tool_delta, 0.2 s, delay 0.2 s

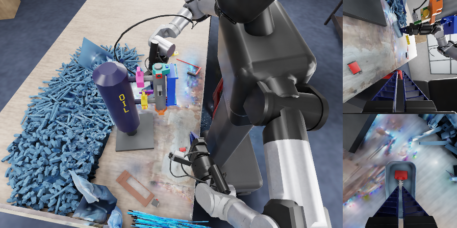R -105 863 705, -25 94 -23, -63 2 77, 9. L 89 761 373, -24 31 92, 19 -92 36, 15. Camera 887, 0 85 53, 100 0 0

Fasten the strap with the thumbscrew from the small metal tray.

R504499490500500500491 L500500509500500500501
